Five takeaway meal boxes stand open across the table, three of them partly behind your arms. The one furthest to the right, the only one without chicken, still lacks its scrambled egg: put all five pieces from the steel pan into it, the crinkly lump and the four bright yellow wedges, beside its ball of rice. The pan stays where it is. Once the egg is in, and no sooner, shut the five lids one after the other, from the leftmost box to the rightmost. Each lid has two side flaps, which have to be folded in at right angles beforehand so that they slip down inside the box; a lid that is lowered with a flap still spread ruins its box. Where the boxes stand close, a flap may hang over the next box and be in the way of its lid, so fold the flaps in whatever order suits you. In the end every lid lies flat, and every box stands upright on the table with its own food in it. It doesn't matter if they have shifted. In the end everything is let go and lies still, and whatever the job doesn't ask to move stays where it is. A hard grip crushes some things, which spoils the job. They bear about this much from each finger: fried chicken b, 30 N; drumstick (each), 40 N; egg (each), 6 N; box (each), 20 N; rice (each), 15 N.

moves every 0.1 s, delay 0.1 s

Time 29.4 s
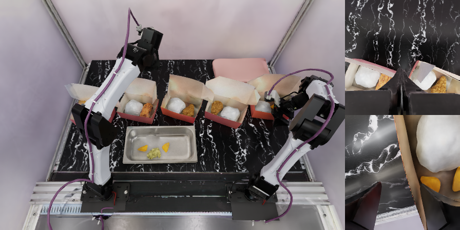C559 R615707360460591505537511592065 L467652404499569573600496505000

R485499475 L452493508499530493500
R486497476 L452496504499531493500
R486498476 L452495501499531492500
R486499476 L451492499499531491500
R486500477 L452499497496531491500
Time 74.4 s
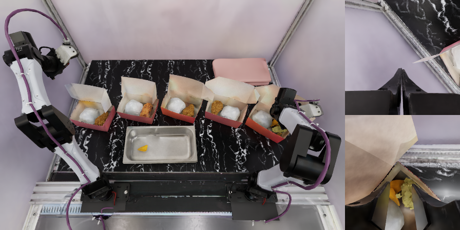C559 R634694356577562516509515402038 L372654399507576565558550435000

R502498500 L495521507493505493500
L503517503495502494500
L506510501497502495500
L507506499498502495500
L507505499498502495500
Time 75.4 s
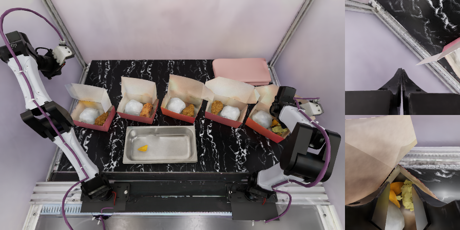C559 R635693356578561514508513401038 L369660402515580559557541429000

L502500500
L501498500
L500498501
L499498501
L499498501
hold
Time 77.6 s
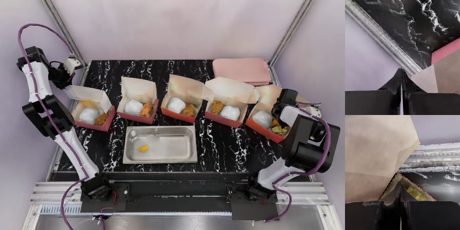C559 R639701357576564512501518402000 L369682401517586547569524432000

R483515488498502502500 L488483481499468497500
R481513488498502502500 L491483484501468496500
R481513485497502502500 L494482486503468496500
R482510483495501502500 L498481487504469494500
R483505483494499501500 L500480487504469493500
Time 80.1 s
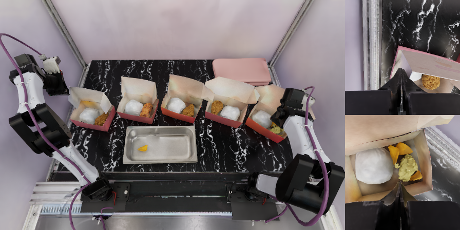C559 R617687353551576541564499423000 L373677386506583555599488506000

L500505499
L500504499
L500503500
L499503500
L499502500
L499502500
L499502500
R486501492496491503540 L500502500
R472500485493481506540 L499502500
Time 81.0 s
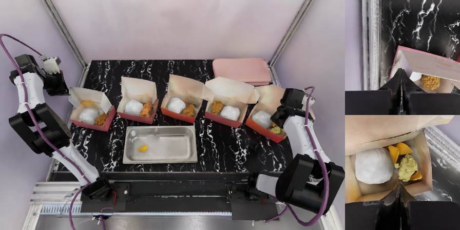C559 R617687353550576541564499423004 L373678386506583555599488506000

R447497472488464509538 L499502500
R427495461484452511508 L500502500
R415496469485446509505
R410498480486445507500
R410501493488446505500
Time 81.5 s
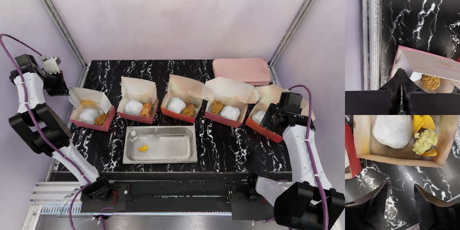C559 R593684345521584550593499463045 L373678386506584554599488507000

R412500502491448503500
R413496506493448502500
R413496508493449500500
R412498505493448499500
R411498502494448499500
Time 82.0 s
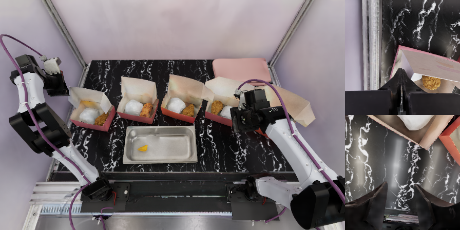C559 R557685345488590542595499530045 L373678386506584554599488507000

R412499498495449499500
R412499495496449498500
R412500491496450498500
R412501487497450498500
R413502483497451498500
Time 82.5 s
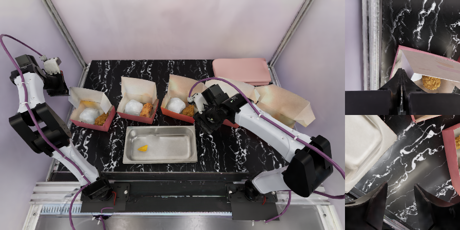C559 R522686342471593522558499581045 L373678386506584554599488507000

R415503479497451499500
R416503476496451498500
R419505473496450498500
R422507472495451497500
R426510470495452496500
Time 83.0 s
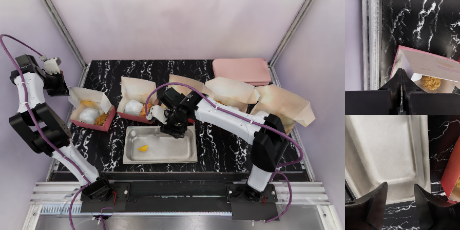C559 R489688334467594501502499600045 L373678386506584554599488507000

R430520475496459496500
R432529479497465498500
R444534483497474498500
R453534486498481499500
R468527487497488499500
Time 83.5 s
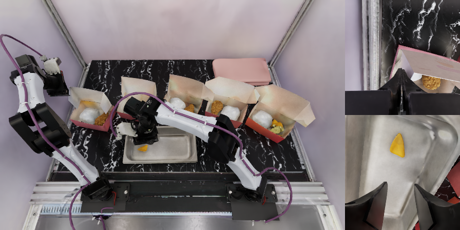C559 R464697330470595490465499594045 L373678385506584554599488507000

R477521487496492499500
R487512487496495500500
R493507488496496500500
R497504488496497500500
R497504488496497500500
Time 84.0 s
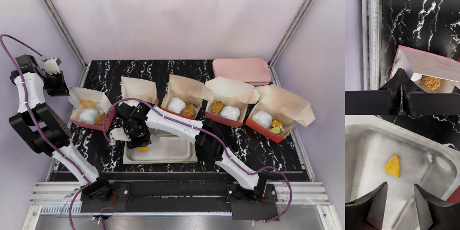C559 R458703329471595488459499591045 L373678385506584554599488507000

R497504488496497500500
R497504488496497500500
R498504489496497499500
R499504491497498499500
R500503495
hold
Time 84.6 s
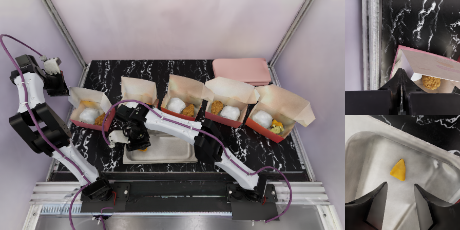C559 R457704326472595484456502590045 L373678385506584554599488507000

hold
R500499502
R500499502
R500500502
R500500502
R500500502
R500499502
R500499502
hold
R497504503501500501500
R495509504502500502500
R494517504502500503500
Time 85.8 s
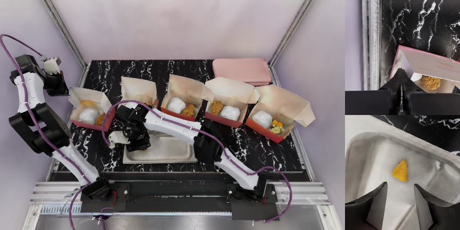C559 R457704326472595484456502590045 L373678386506584554599488507000

R495525504502500503500
R498526502
R497518503501500503500
R498510502501500502500
R501507501500500501500
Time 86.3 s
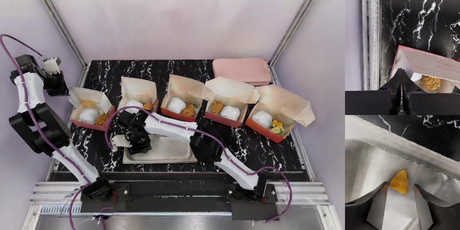C559 R456714326472595484456502590045 L373678386506584554599488507000

R503505499
R504505498
R504505498
R504505498
R503504498
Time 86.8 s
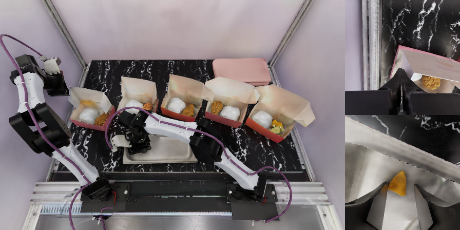C559 R456714326471594484456502590045 L373678386506584554599488507000

R504505498
R503504498
R503504498
R503504498
R503504498
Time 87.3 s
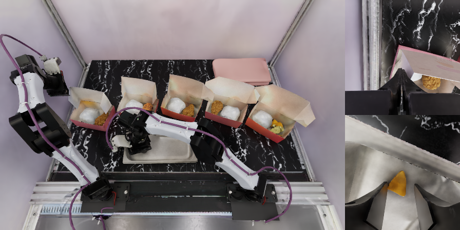C559 R456714326470594485456501590045 L373678386506584554599488507000

R503504498
R503504498
R503504498
R505501498499500498496
R507498498
R507499498
R507500497
R507501497
R508502497499501497500
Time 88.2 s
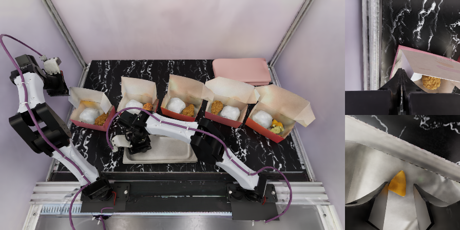C559 R456714326470594485455500589042 L373678386506584554599488507000

R508502497499501497500
R507502497498501497500
R507502497498501496500
R507502497498501496500
R507502497499500497500
R506502498499500497500
R506502498499500497500
R506502498499500497500
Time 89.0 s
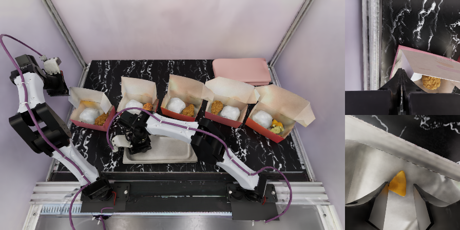C559 R456714326469594485455500589042 L373678386506584554599488507000

R505502498
R505502498
R505502498
R504502499
R504502499
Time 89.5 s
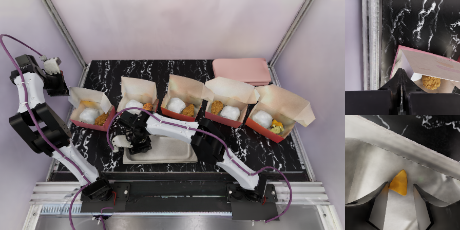C559 R457714326470594485455500589042 L373678386506584554599488507000

R503502499
R502502499
hold
hold
hold
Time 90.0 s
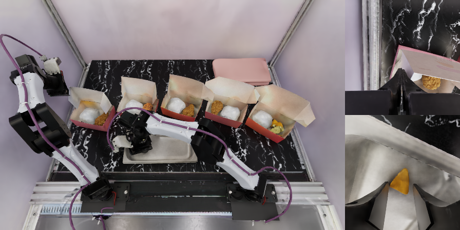C559 R458714326471594484455501589042 L373678386506584554599488507000

hold
R500501500500501500495 L500500500500500500509
R500501500500501500495
R500501500500501500495
R500501500500501500495
R500501500500501500495
R500501500500500500495
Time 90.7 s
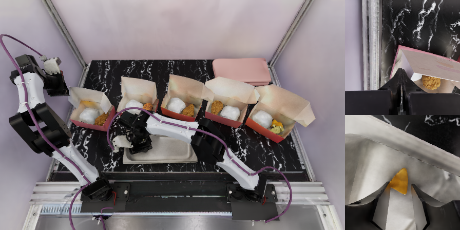C559 R458714326471595485455501589035 L373678386506584554599488507000

R499501500500500500495
R499501500499500500495
hold
hold
hold
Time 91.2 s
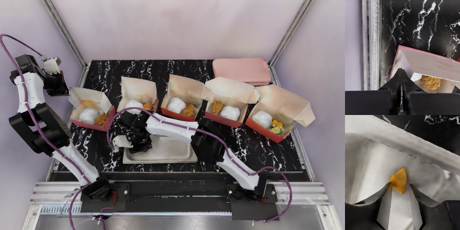C559 R458714326472595485456501590030 L373678386506584554599488507000

R498501500
R501488499 L498493497499501499500
R504474498499500499500 L497486494498501498500
R515455501499505500500 L499471492497502498500
R521437507501511503500 L500464488495503497500
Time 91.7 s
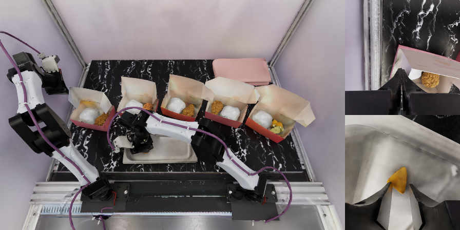C559 R463713323479596481457509590029 L372671386505583556599490506000

R530427516504521509500 L509464487493505498500
R537414524507529514500 L518466487492508499500
R544418532511538518500 L533479491491511503500
R500500500500500500500 L500500500500500500500
R500500500500500500500 L500500500500500500500
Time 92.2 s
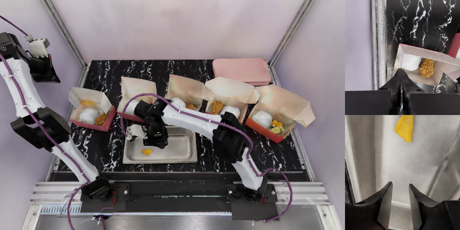C559 R481698326479596483483513598029 L375654386505582556600494501000

R486513497499493499500 L491501499
R500498495501497502500 L491492499503498501500
R490471507506498511500 L497497501
R483469511508499514500
R482469512508499514500
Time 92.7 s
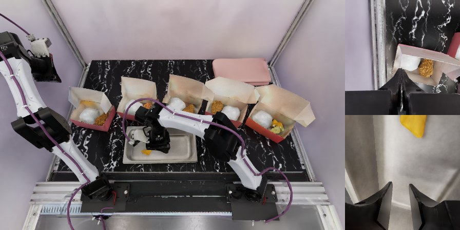C559 R484708322492597476484523596029 L374654386504582557600494501000

R482469512508499514500
R483471511508498513500
R485476510507499512500
R489485507505499508500
R493494505502499504500
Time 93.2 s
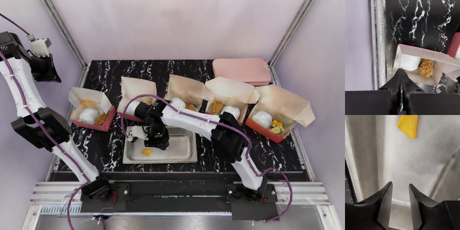C559 R480699325481596482481514597029 L374654386504582557600494501000

R498502502
R500504501
R500504500
R500504500
R500504499
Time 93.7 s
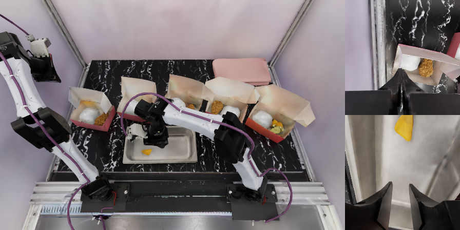C559 R479699325479596483480513597029 L374654386505582557600494501000

R500505499
R501505499
R501505499
R501505499
R502504498
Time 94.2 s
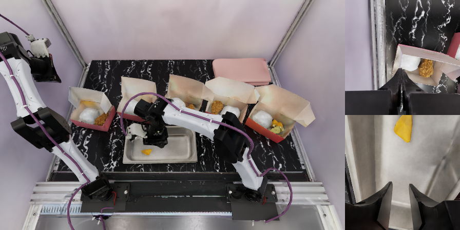C559 R479699325479596482480513597029 L374654386505582557600494501000

R502502498
R502500499
R501500499
hold
hold
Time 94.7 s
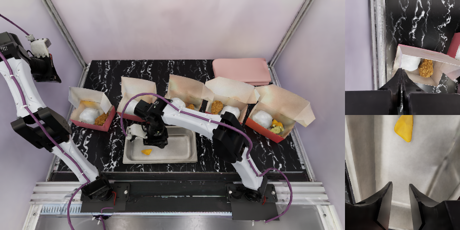C559 R479700325480596482480514597029 L374654386505582557600494501000

hold
hold
R494502499502501499517
R488504499504501499517
R475507500508503497512
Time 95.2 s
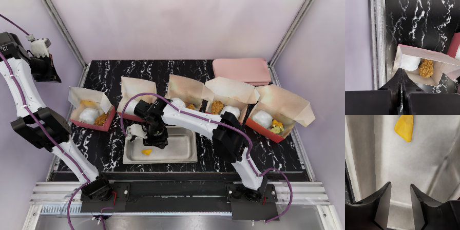C559 R478700326480596482481514597045 L374654386505582557600494501000

R465509501513504496500
R462508500514504495500
R468507500514504494500
R476505500510503496500
R480504500507502499500
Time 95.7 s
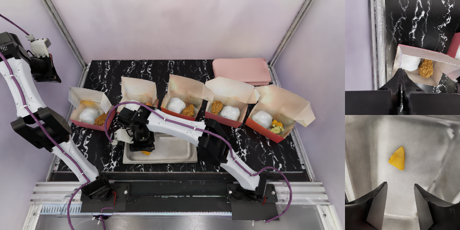C559 R464703325481598493481504598046 L374654386505582557600494501000

R490503500504501499500
R496501500503501499500
R499500500503501499500
R500499501503501499500
R500499501503501499500
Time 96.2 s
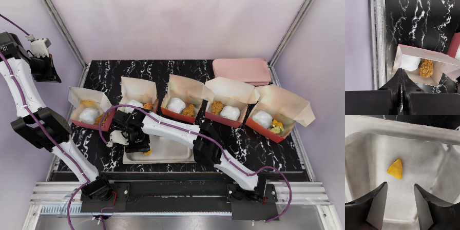C559 R460704325482598495481502598046 L374654386505582557600494501000

R500500501503501499500
R499499500503501500500
hold
hold
hold
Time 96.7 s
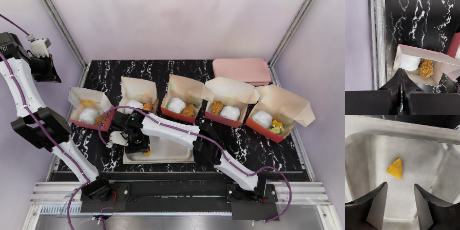C559 R460704324483598497481500598046 L374654386505582557600494501000

hold
hold
hold
hold
R500497501
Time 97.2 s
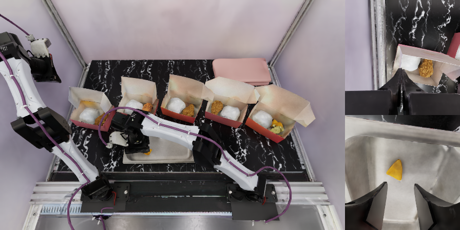C559 R460705324483598497481499598046 L374654386505582557600494501000

R500496501
R500496501
R501501500500501500500
R502505499501502499500
R501513498502503499500
R499518499503503499500
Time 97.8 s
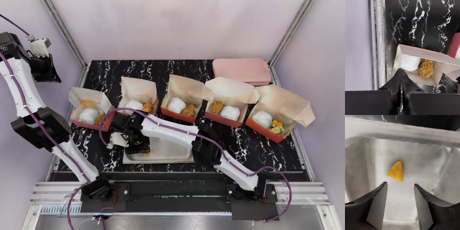C559 R461708324485599497483500598046 L374654386505582557600494501000

R496516498502501501500
R492512498502500503500
R495510497501499502500
R500508497500499500500
R501503497
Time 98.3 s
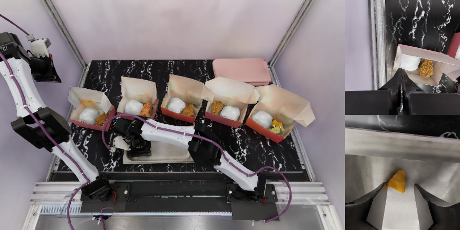C559 R462715324486599498484499599046 L374654386505582557600494501000

R500503497
R500503497
R500503497
R500503497
R500503497
R501503497
R501503497
R501503498
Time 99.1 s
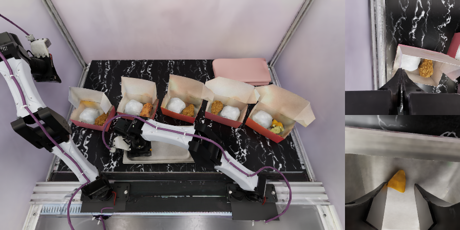C559 R462715324486599499484499599046 L374654386505582557600494501000

R501503498
R501503498
R501503498
R501503498
R502499497
R503496496499500498500
R502497494
R501498493499501499500
R499499494499500500500
R498500498
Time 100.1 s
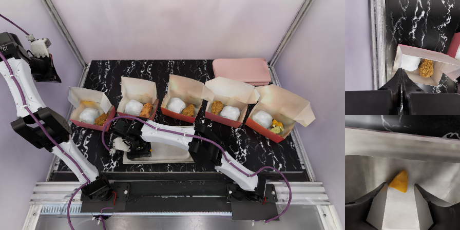C559 R462715322486599500482498598046 L374654386505582557600494501000

R500501500
R501503499
R501503499
R501503499
R501503500
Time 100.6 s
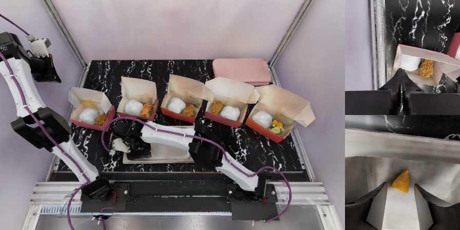C559 R462715322485599500482497598046 L374654386505582557600494501000

R501503500
R501503499
R501503499
R501503499
R501503500
R501503499
R501502499
R501503499
R501502499
R501503499
R503503497495500498495
R506503494491500496495
R503502497492500497495
R499502502495500498495
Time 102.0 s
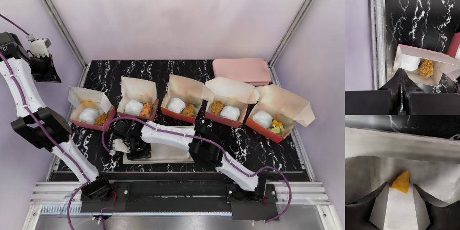C559 R462715320486599496482502598041 L374654386505582557600494501000

R499503503497500499495
R500503503498500499495
R500503502498500499495
R500503502498500499495
R500503502498500499495
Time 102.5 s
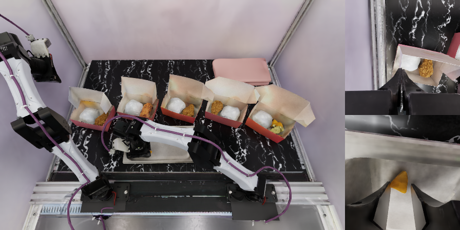C559 R462715321486599495483503598034 L374654386505582557600494501000

R500503502498500499495
R500502502
R500502501
R501503501
R500503501
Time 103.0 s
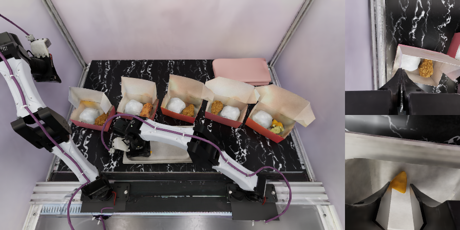C559 R461715321487599493483505598031 L374654386505582557600494501000

R500503501
R500502501
R500503501
R502499500
R504495499500499498500
R506484500500500498500 L507496499498502501500
R508473500 L514492498497504502500
R518452503500506499500 L525492503496508505500
R527432507502511502500 L533494508496511509500
R541423516504522507500 L541505514496513510500
